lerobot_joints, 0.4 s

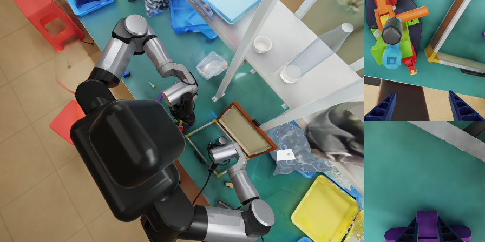R joints -61 -56 84 -106 -58 60 133, 309 -175 15, 1 0 -100, -50 86 0, 22. L joints -84 56 -77 -128 85 70 -25, 235 42 188, -3 -18 -98, 39 -91 16, 61. Camera 118 -109 1044, 13 19 -97, 81 -58 0
{"right_j1.pos": -61.4, "right_j2.pos": -56.3, "right_j3.pos": 83.8, "right_j4.pos": -106.2, "right_j5.pos": -58.3, "right_j6.pos": 60.4, "right_j7.pos": 133.2, "right_grip.pos": 21, "left_j1.pos": -84.4, "left_j2.pos": 55.5, "left_j3.pos": -76.9, "left_j4.pos": -127.8, "left_j5.pos": 85.4, "left_j6.pos": 69.8, "left_j7.pos": -25.2, "left_grip.pos": 59}

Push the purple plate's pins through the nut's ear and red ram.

{"right_j1.pos": -61.4, "right_j2.pos": -56.3, "right_j3.pos": 83.8, "right_j4.pos": -106.2, "right_j5.pos": -58.3, "right_j6.pos": 60.4, "right_j7.pos": 133.2, "right_grip.pos": 0, "left_j1.pos": -93.7, "left_j2.pos": 55.9, "left_j3.pos": -81.5, "left_j4.pos": -126.4, "left_j5.pos": 90.5, "left_j6.pos": 74.3, "left_j7.pos": -35.6, "left_grip.pos": 60}
